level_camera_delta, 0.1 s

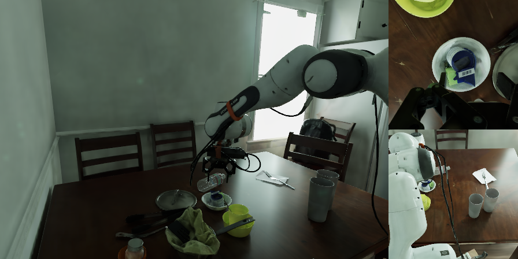R 113 428 924, -3 100 2, -100 -3 4, 77. Camera 563, 1 21 98, 100 -3 0

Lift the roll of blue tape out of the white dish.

R508513500497501496499
